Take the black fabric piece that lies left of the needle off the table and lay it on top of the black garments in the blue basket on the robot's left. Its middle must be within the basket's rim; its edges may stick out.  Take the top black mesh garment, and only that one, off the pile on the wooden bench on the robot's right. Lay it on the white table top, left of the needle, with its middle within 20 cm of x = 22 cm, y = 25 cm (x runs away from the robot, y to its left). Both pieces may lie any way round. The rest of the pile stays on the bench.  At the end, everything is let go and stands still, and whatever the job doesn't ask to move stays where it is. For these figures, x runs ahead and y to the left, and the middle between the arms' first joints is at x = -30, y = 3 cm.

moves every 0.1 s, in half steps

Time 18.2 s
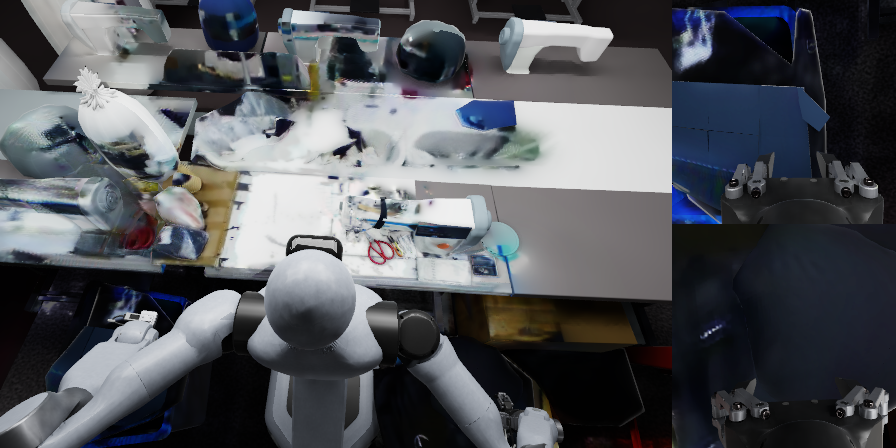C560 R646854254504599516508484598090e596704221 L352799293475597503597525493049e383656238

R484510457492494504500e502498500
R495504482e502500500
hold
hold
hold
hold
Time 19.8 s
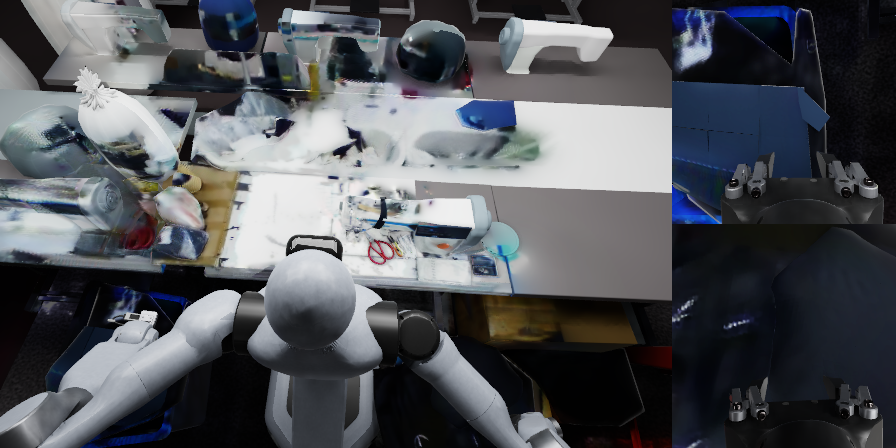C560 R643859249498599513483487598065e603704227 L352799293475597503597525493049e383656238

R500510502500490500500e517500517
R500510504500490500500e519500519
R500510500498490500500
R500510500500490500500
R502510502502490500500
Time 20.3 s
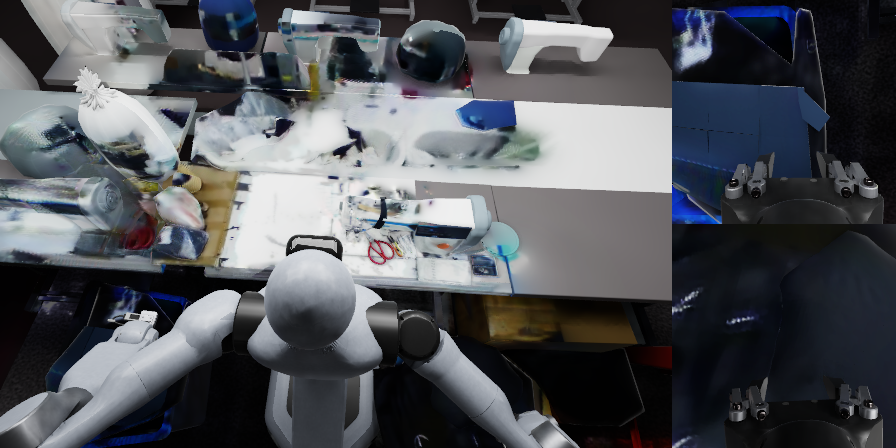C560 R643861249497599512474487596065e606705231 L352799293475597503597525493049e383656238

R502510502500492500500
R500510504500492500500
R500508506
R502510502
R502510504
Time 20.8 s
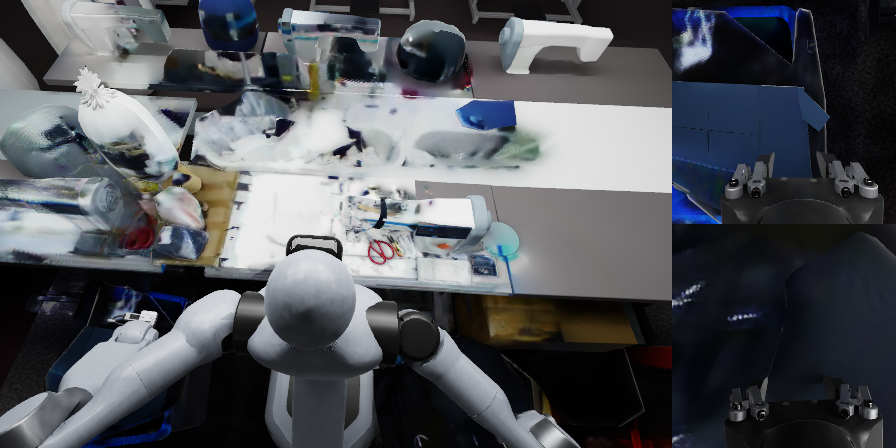C560 R643864250496599512468487594065e607707232 L352799293475597503597525493049e383656238

R500510504e507506510
R500510504e507506510
R500500500
R500500500
hold
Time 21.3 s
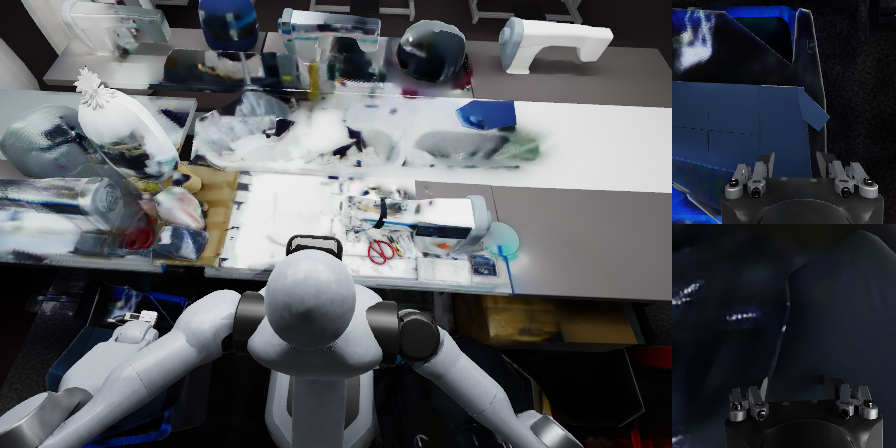C560 R643865250496599512468487594065e607707233 L352799293475597503597525493049e383656238

hold
R500502500500500500460
R500502500500500500460
R500502496498500500460
R500502492498500500463
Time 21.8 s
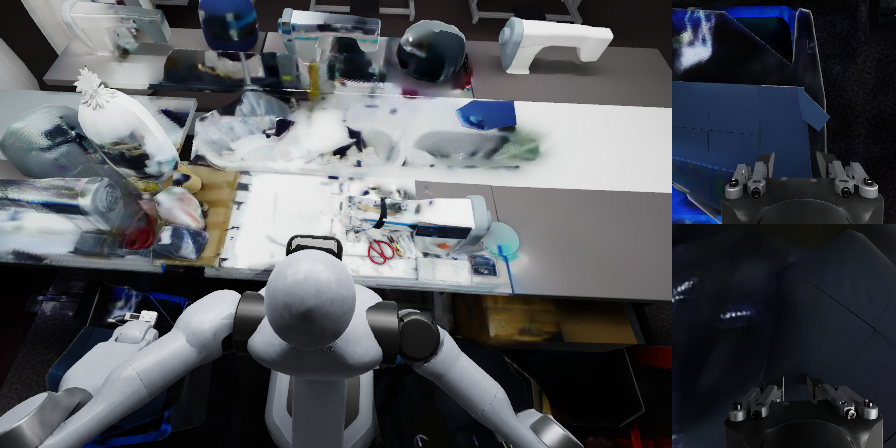C560 R643865252496599514468485594020e608708233 L352799293475597503597525493049e383656238

R499502488498500500474
R499502482496500500488
R499502480496500500491
R499502480496500500491
R499502480494500498491
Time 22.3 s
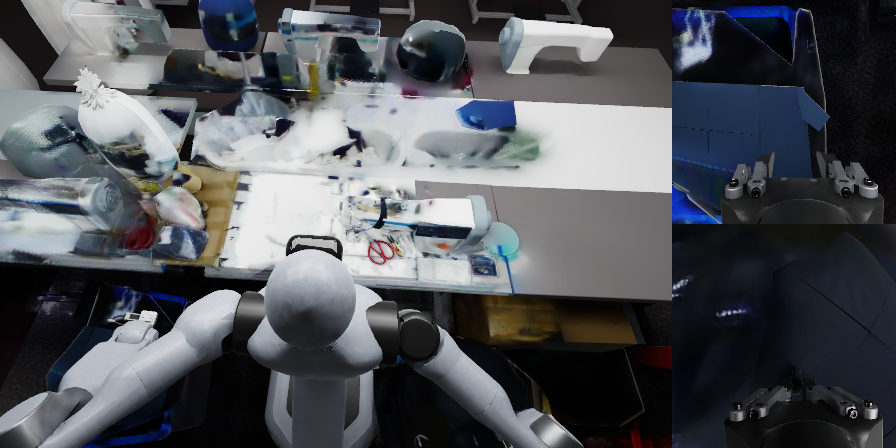C560 R643865253496599515468485594010e608708234 L352799293475597503597525493049e383656238

R499502480
R499502480
R499502480
R499502480
R499502480
R499502480
R499502480
R499502480
R500460492504514500491
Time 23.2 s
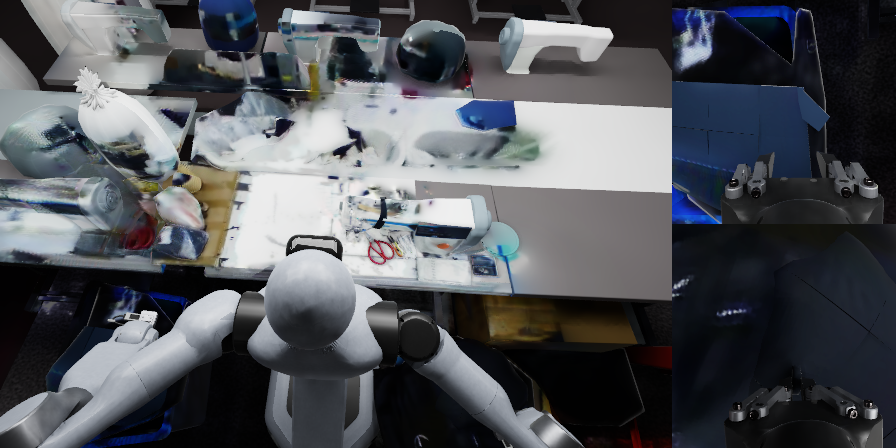C560 R643863253497599515470485594010e607706233 L352799293475597503597525493049e383656238

R500420504512528501491
R501402518516534501491
R502400530516532501491
R502398532518532501491
R502398530518532499491
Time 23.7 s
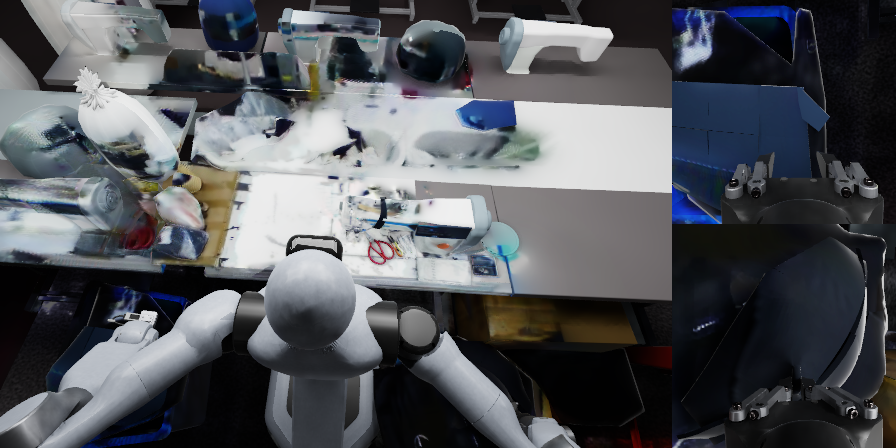C560 R644842257502596527496473596010e601688225 L352799293475597503597525493049e383656238

R502396530516528499491
R502392534516526499491e428446454
R508390538514526499491e417460452
R512390539516526499491
R516390543516522497491
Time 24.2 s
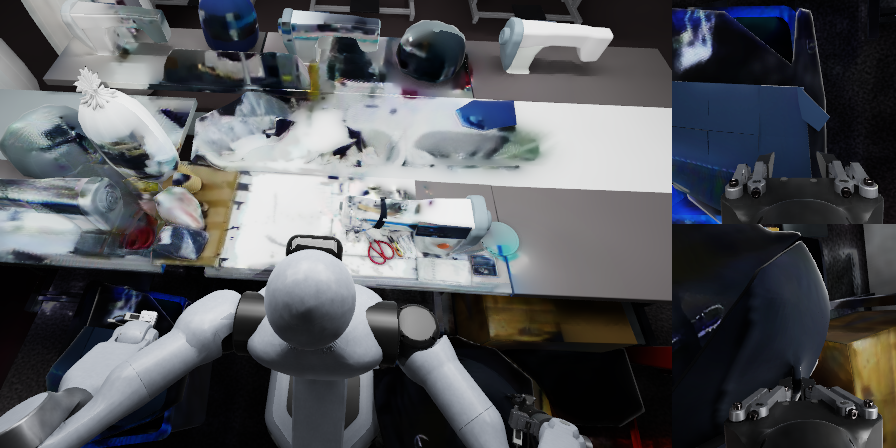C560 R646812266511591540523459588010e583674215 L352799293475597503597525493049e383656238

R514390535514522497491e424474470
R518390535516516495491e416494464
R524390543522510491491
R526392543518508491492
R524392535512506493492e451490486
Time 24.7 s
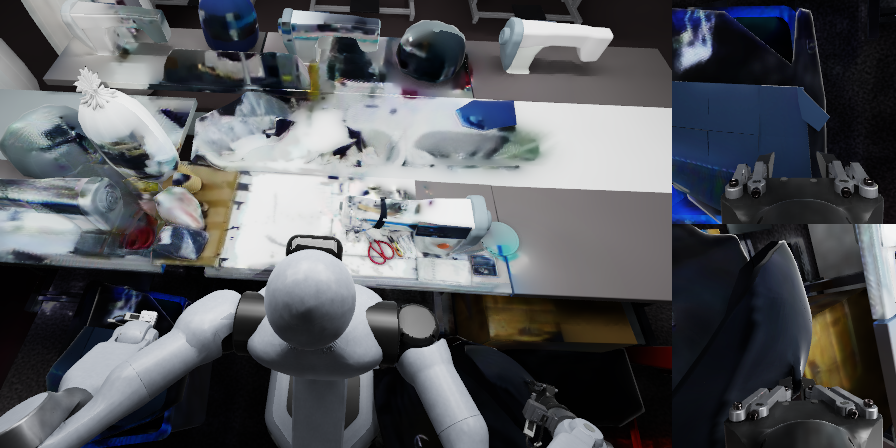C560 R650787274520585549531447579010e569667210 L352799293475597503597525493049e383656238

R524392537510504493491e451502484
R530388541514506491491
R526390541512504493491
R524392533510506493491e472496495
R526392533510506493491e469512490
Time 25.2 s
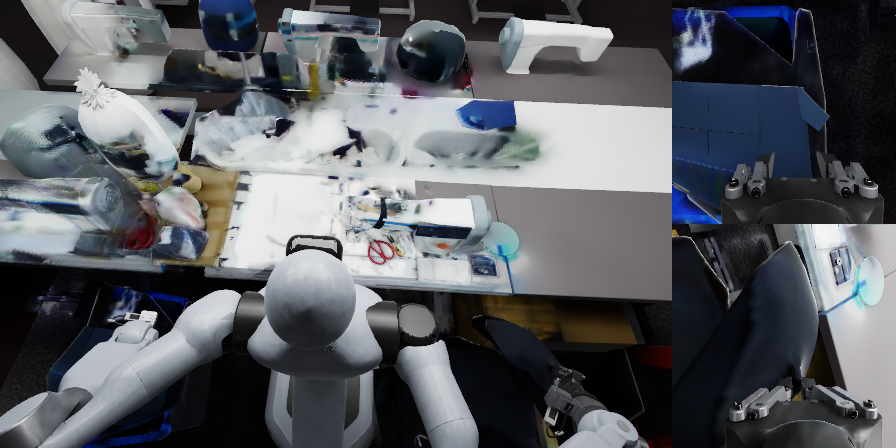C560 R657758283527579556533438571010e559664209 L352799293475597503597525493049e383656238

R526390539514504493492
R526390539512504491492
R526392531510506493492e488498499
R526392531510506493492e492510494
R530388535512506491492
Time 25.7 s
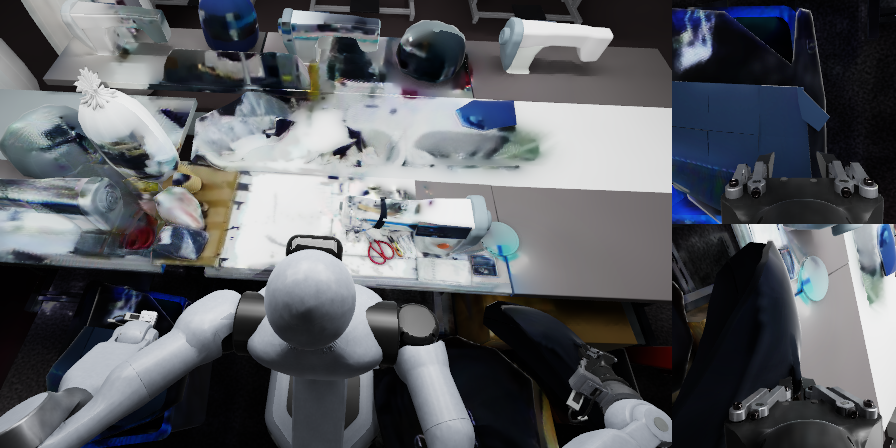C560 R662733292533572561533431564010e557663208 L352799293475597503597525493049e383656238

R528388533512506491492
R528390531510506492492e506508498
R528390531510506493492e514516497
R526386537514504493492
R528386535512506491492
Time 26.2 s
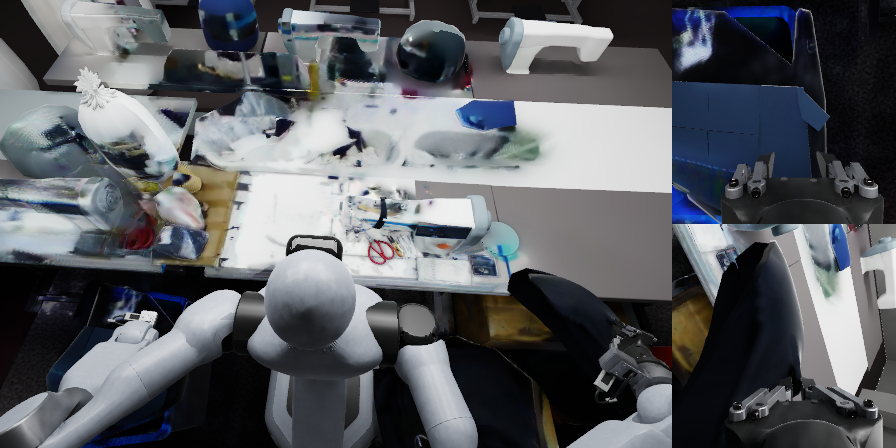C560 R669706301539564566533423554010e559662209 L352799293475597503597525493049e383656238

R528390531510506492492e528510503
R515432523508502496492e522514499
R507474510
R502496498
hold
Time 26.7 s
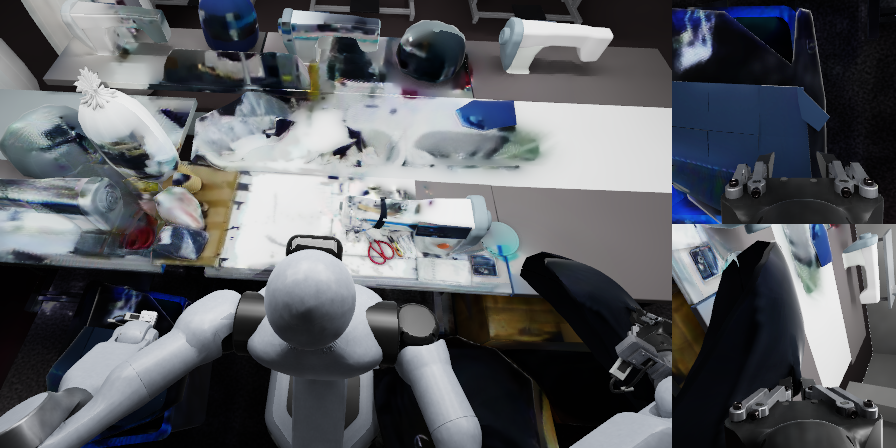C560 R672693305543560568532420550010e562663210 L352799293475597503597525493049e383656238

hold
hold
hold
hold
R502498504e504502500
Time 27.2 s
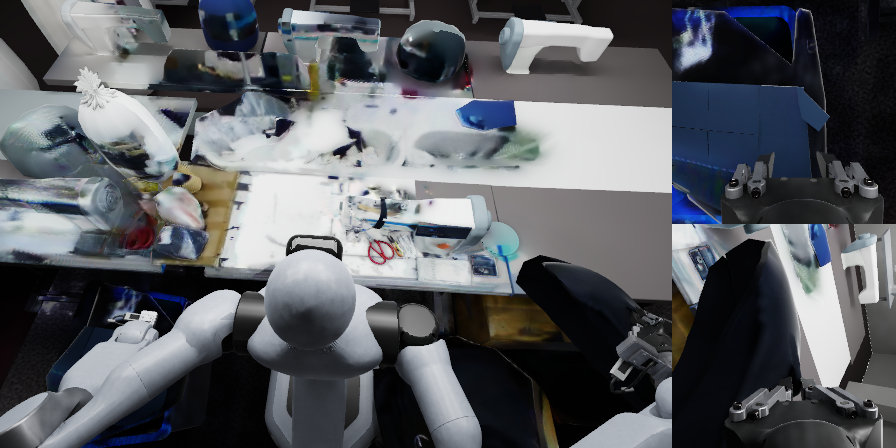C560 R672692305543559568532420550010e563664210 L352799293475597503597525493049e383656238

R508500510e516508501
R517504521500496500492e534518502
R526508533502494500492e550526507
R534506546504492500492e565534513
R539506556504490500492e579544518
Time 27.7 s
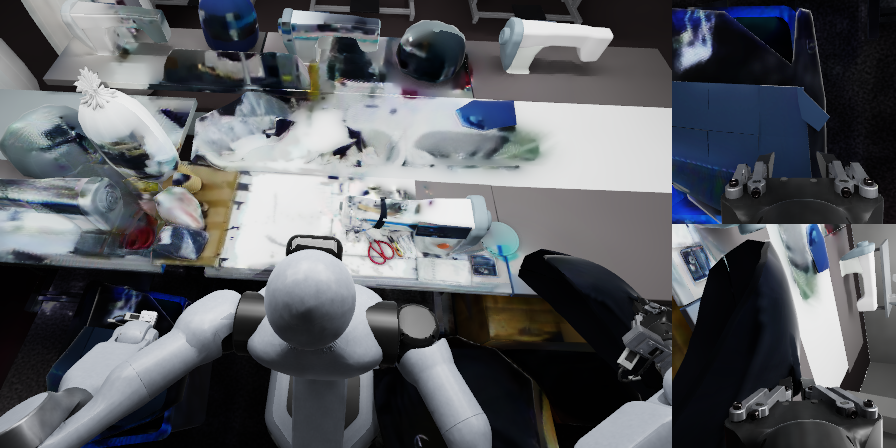C560 R678694313539559571530419551010e575670212 L352799293475597503597525493049e383656238

R544502570504490500492e590550527
R546498584506490500492e598554539
R545494600508488500492e603558553
R544488612510488499492e606560569
R538480624510486499492e606558583
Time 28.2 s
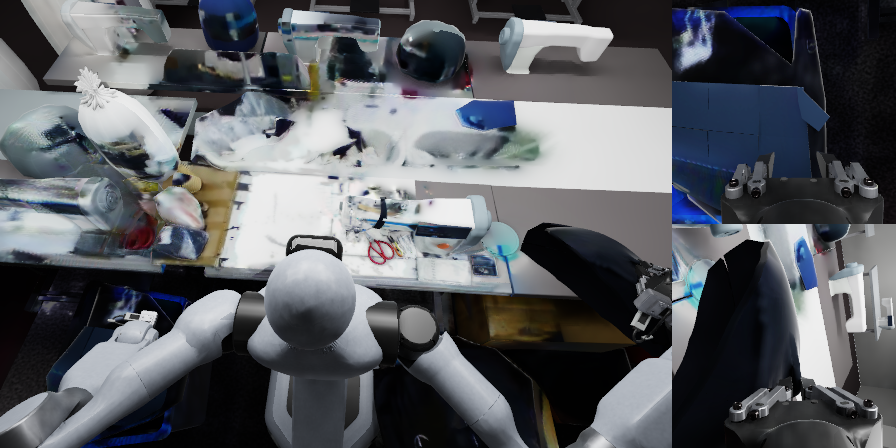C560 R689694338531555577524417549010e600684226 L352799293475597503597525493049e383656238

R531470637510486499492e603552599
R522458647512486501492e596544615
R508446654512486501492e587536628
R498436658512486499492e575526638
R482424663512486499492e564512647
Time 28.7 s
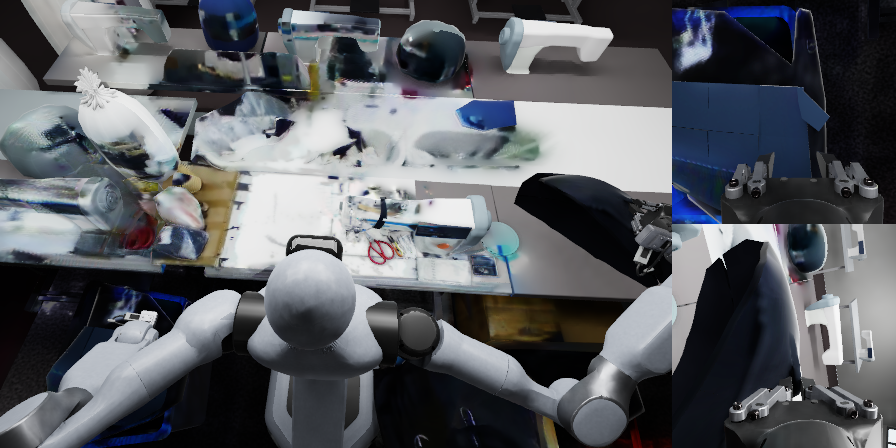C560 R691682378521548585518413545010e623693257 L352799293475597503597525493049e383656238

R466416660510486501492e550498652
R450406657510484501492e534486652
R436400649510484501492e520472649
R425396640508484502492e505460642
R414396627506486502492e493454637
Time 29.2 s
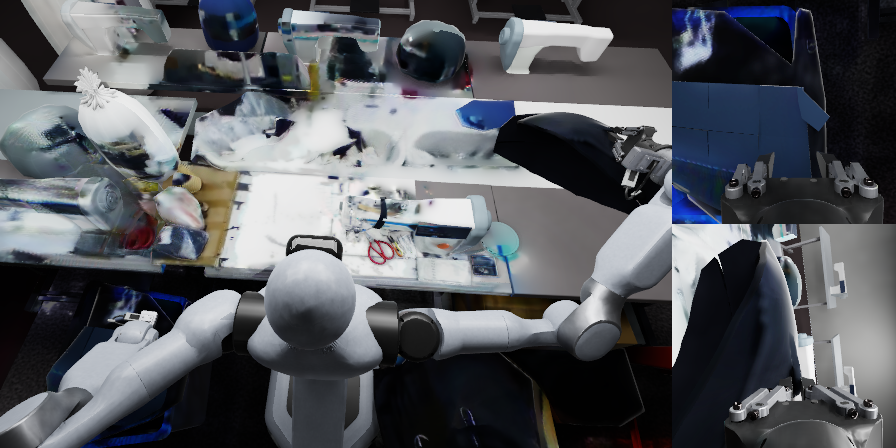C560 R675658417508543590513410542010e629687295 L352799293475597503597525493049e383656238

R404394615506486502492e480448625
R399398599504486500492e472444610
R400404583504488498492e467442596
R403412569502488498492e462444582
R409422557502490498492e461446568
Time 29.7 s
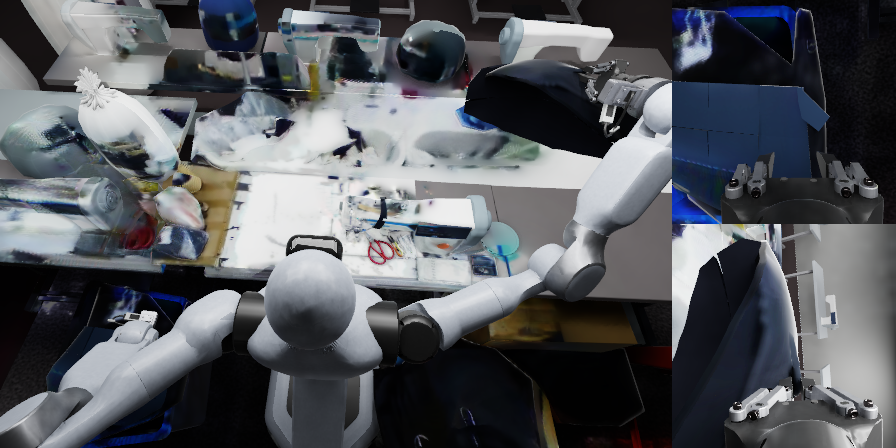C560 R649635440498541591507409541010e622673321 L352799293475597503597525493049e383656238

R418434544502492498492e465454554
R436450531500494498492e470462542
R453462522500496500492e475470529
R473476511e485482517
R492492502e494494506
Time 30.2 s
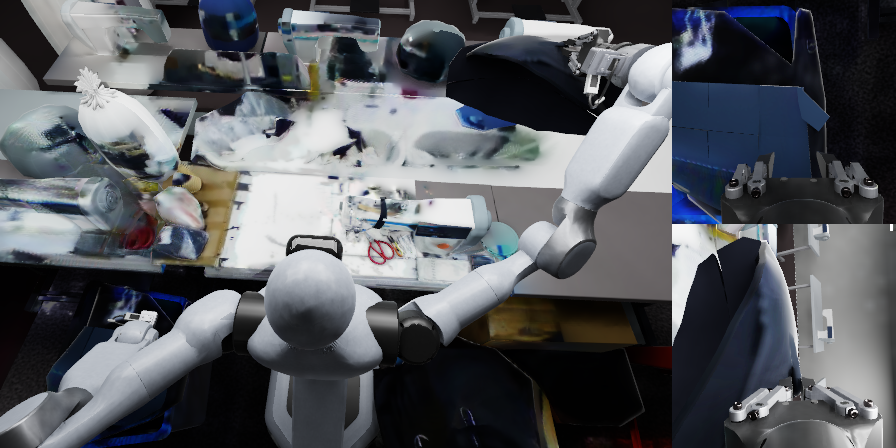C560 R636625446494541591504409541010e616666330 L352799293475597503597525493049e383656238

hold
hold
hold
hold
R481504515500496498492e494496508
R429510558498490494492e481494527
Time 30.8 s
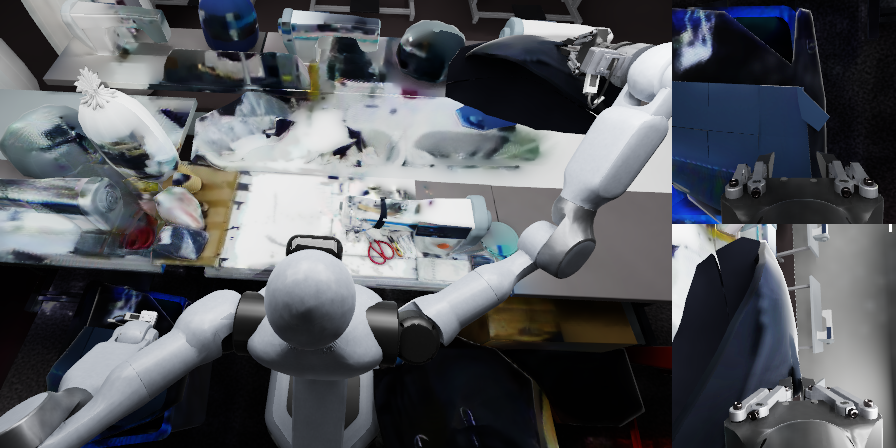C560 R634625449493541591503409541010e614666332 L352799293475597503597525493049e383656238

R352526612496482492492e463488554
R273556652493474488492e442490579
R216594667491468486492e427498592
R317568599493478490492e451500559
R292594591492478490492e439504563
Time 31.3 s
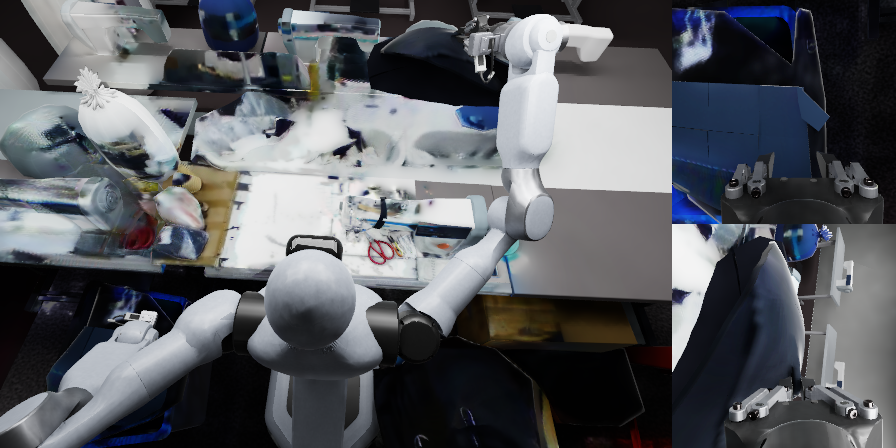C560 R581639481478545586487411543010e600665350 L352799293475597503597525493049e383656238

R213636605492472494492e412510581
R253628575487472489492e425510566
R256644545487472489492e421516560
R219672536492474496492e403526563
R260656512490474493492e419524552
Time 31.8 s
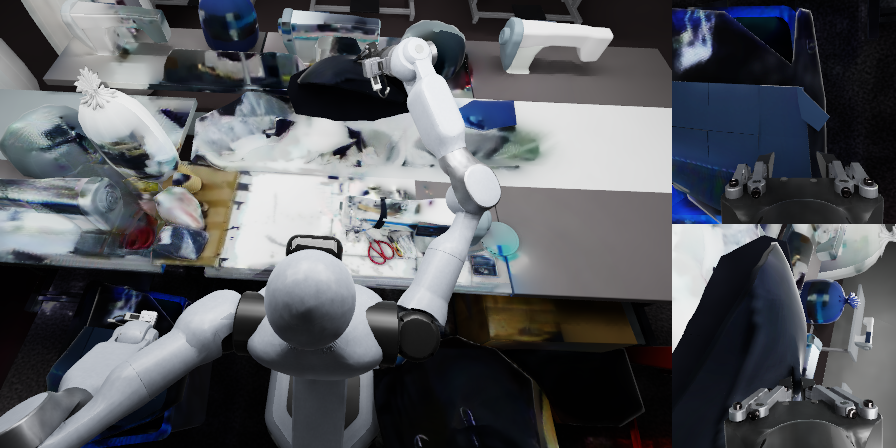C560 R518671498462552577474414545010e581668365 L352799293475597503597525493049e383656238

R277662481488476493492e418528542
R270668476492480498492e404530541
R302650460490478493492e420528534
R337634446492480492492e431526524
R356620455494488498492e431526520
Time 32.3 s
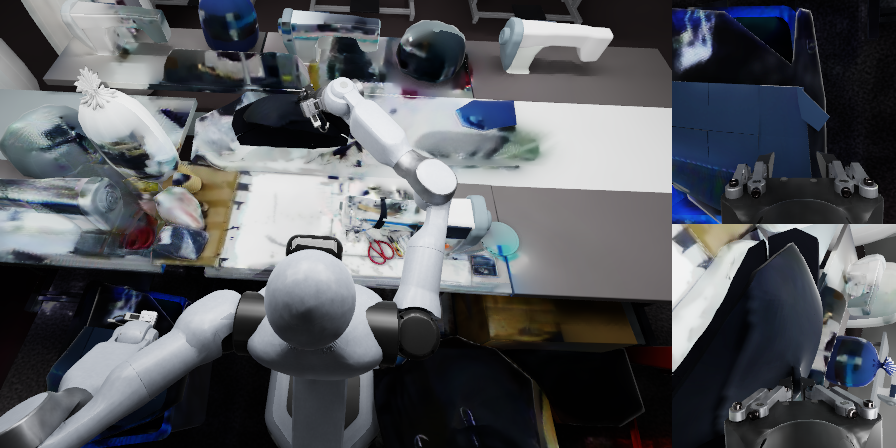C560 R462710489450559563462420545010e561675373 L352799293475597503597525493049e383656238

R330646425490480495492e421532520
R399588447496486496492e454520510
R480528491e490506503
R500504502
hold
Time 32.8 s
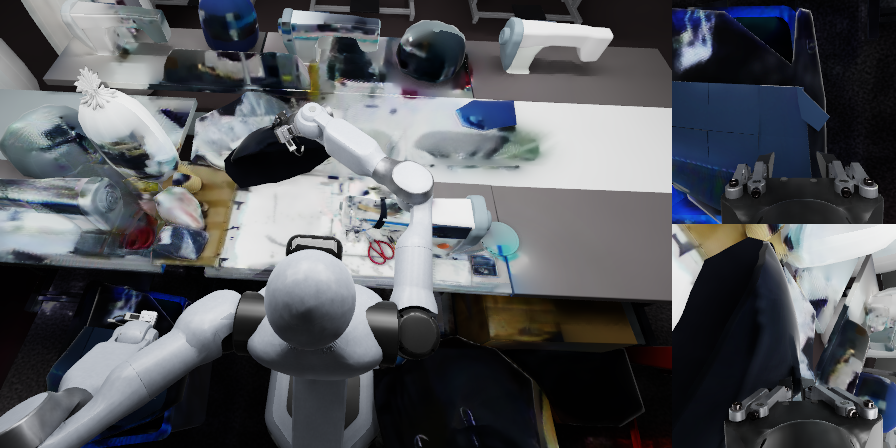C560 R444726480447562557456422545010e551679376 L352799293475597503597525493049e383656238

hold
hold
R493514486496500498492e500500500
R479554445488498493492e498496500
R466610386479492483492e496490498
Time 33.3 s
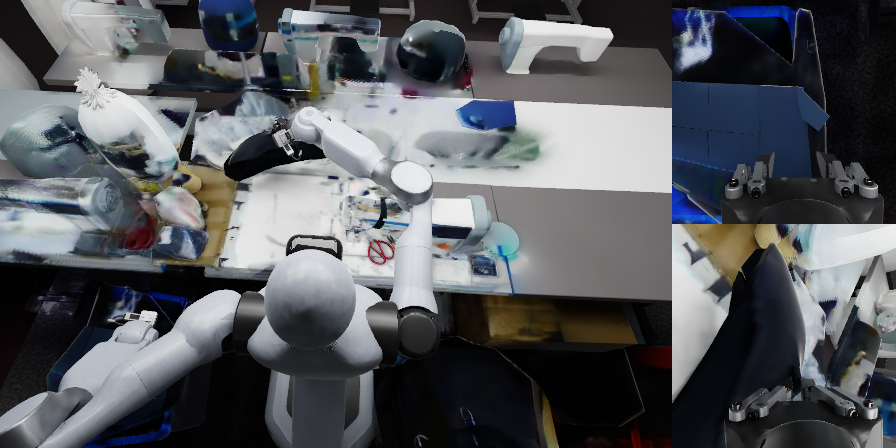C560 R442734473449567553454426549010e551678376 L352799293475597503597525493049e383656238

R471658329471490473492e494484498
R499690290462490464492e492482498
R540706266458492458492e490482499
R580694266458496454492e492482496
R607660286462498456492e492484496
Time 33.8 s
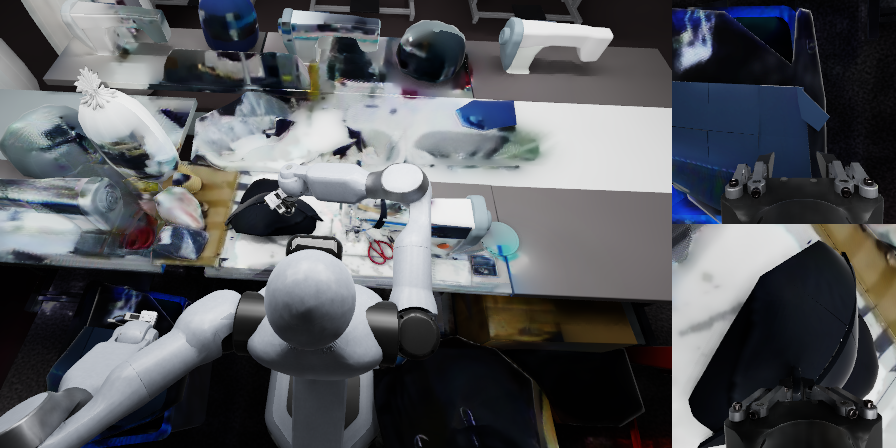C560 R448777425472592526435462566010e549675375 L352799293475597503597525493049e383656238

R605616330470500463492e496486498
R575566392483500475492e498490498
R532524454493500490492e498494498
R507502490
R504500500
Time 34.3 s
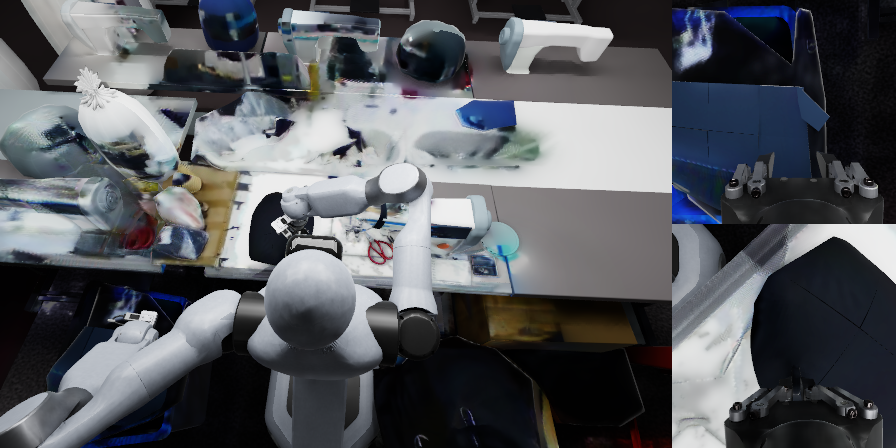C560 R463793401488599513431483570010e548673375 L352799293475597503597525493049e383656238

hold
hold
R502500498498500498524
R502500498500500500524
R500500502500500500519
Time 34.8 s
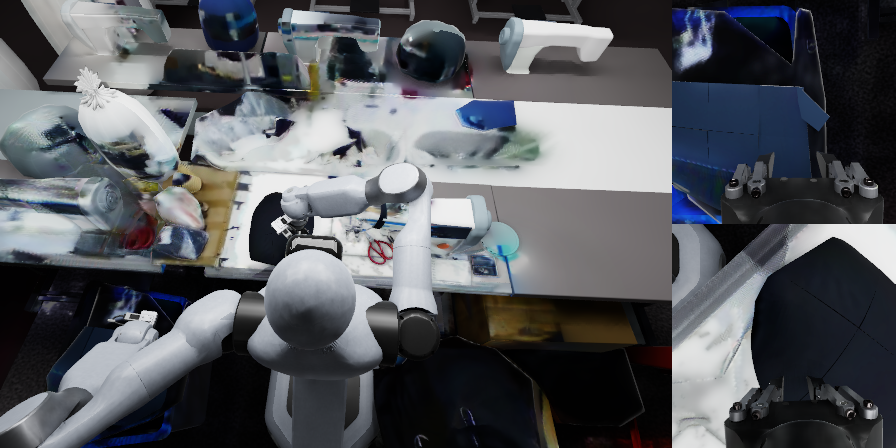C560 R463793401489599512431483570030e548672375 L352799293475597503597525493049e383656238

R502500498500500500505
hold
hold
hold
R504454494500500500518
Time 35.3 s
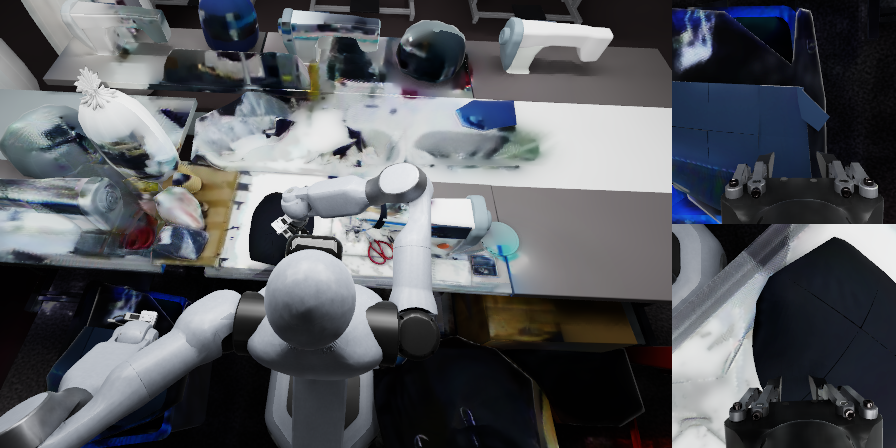C560 R464792400489599512431484570035e549671374 L352799293475597503597525493049e383656238

R505406488500500500518
R501380488500498502513
R503384484
R503388484
R503386482
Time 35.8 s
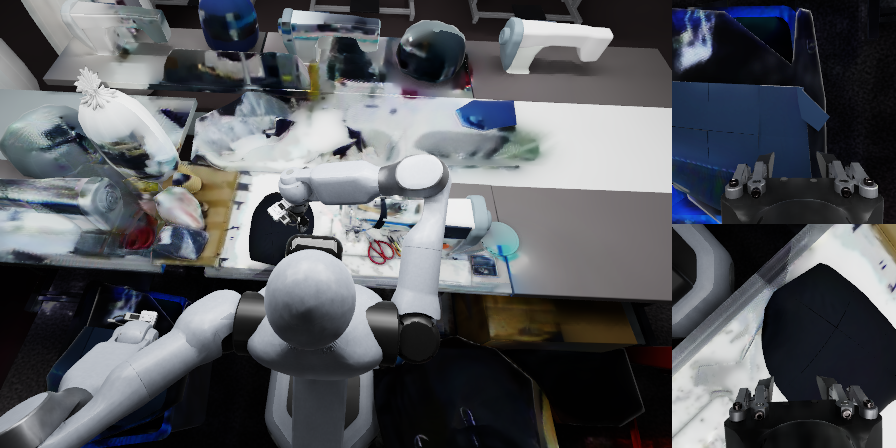C560 R466764396489599511431484570050e554655369 L352799293475597503597525493049e383656238

R501432490
R498478498
R500504496
R500504496
R500504496
R500502496
hold
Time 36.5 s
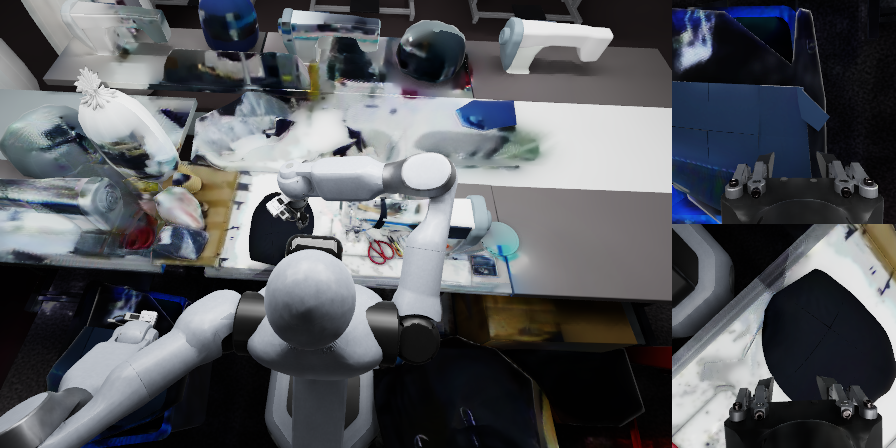C560 R466758396488599512431483570050e556651366 L352799293475597503597525493049e383656238

hold
hold
hold
hold
hold
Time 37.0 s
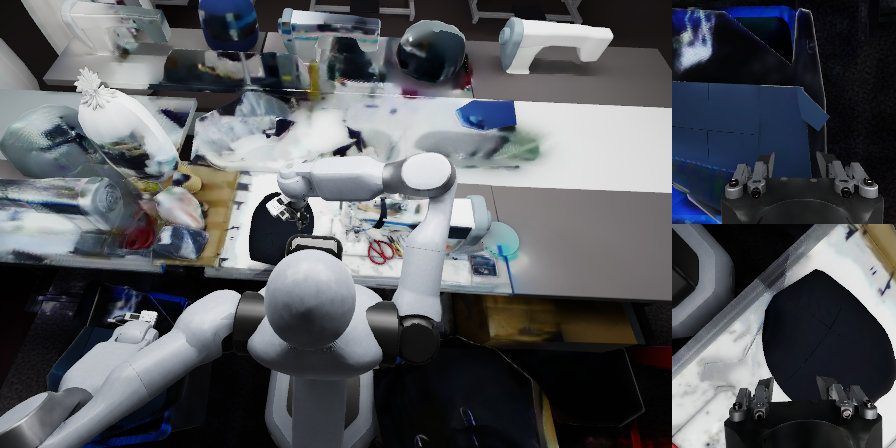C560 R466758396488599512431483570050e556651366 L352799293475597503597525493049e383656238

hold
hold
hold
hold
hold
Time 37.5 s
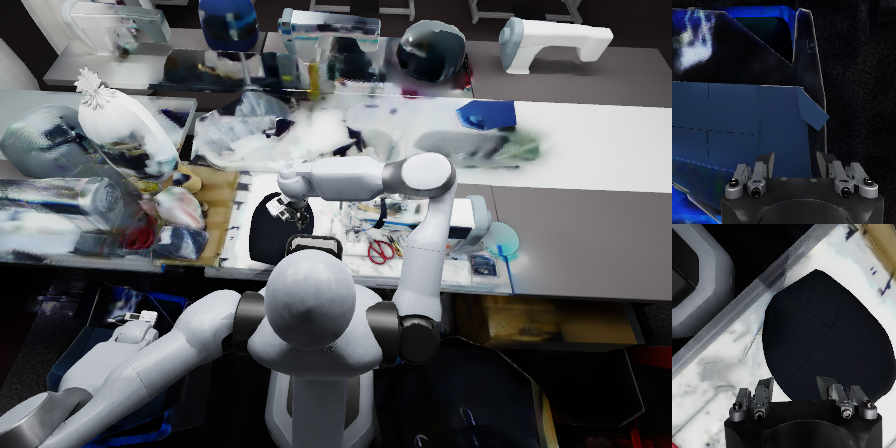C560 R466758396488599512431483570050e556651366 L352799293475597503597525493049e383656238

done
